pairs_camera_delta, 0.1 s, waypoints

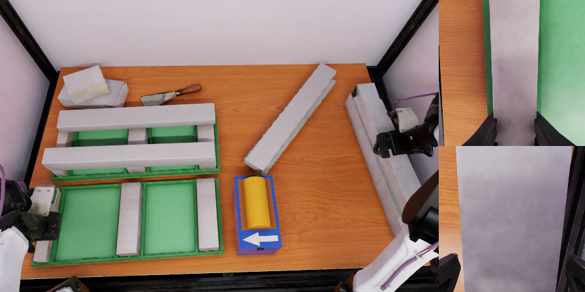R 488 6 891, -5 23 97, 99 -11 8, 84. L -446 203 811, -22 19 96, 97 4 22, 24. Camera 870, 2 -47 -88

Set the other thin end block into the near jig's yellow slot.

R: position x=+0 y=+0 z=-1 rotation rx=+0.0 ry=+0.6 rz=+0.3 | L: position x=-3 y=+1 z=+4 rotation rx=-1.7 ry=+6.3 rz=-3.5 grip=-7
